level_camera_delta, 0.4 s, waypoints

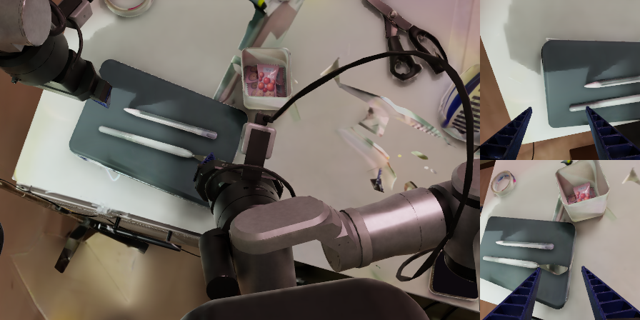R -13 912 173, -14 77 62, 95 28 -13, 60. L -246 921 278, 17 98 -1, 93 -17 -33, 75. Camera 1009, 0 98 19, 100 0 0

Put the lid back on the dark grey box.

R512457488501499500543 L507456517501500500528
